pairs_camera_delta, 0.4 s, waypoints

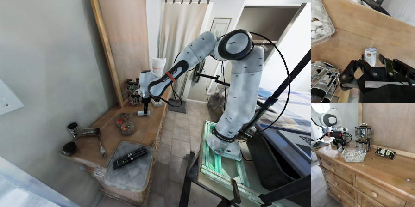R -82 80 770, -5 84 54, 7 54 -84, 59. Camera 801, 4 -84 -54

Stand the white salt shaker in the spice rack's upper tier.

position x=-3 y=+5 z=+6 rotation rx=+0.1 ry=+0.3 rz=-0.1 grip=-5
